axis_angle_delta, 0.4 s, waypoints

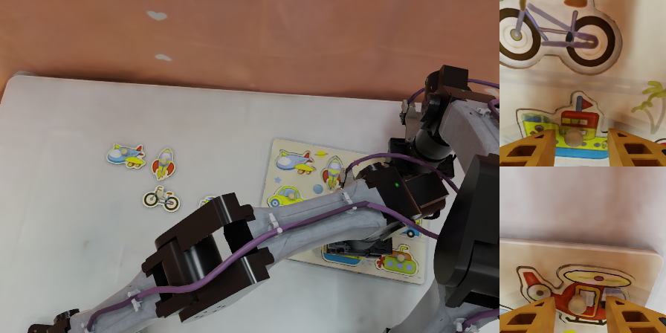R 339 -284 24, -1 0 -100, -1 -100 0, 30. L 206 -180 21, -2 1 -100, 0 -100 -1, 31. Camera 24 -26 813, 37 3 -93, 8 -100 0

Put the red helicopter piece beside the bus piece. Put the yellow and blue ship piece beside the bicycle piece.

right gripper: 3.1
left position: 0.0 0.1 0.1; rotation: 0.72 -0.21 0.66 0.5; gripper: 3.1
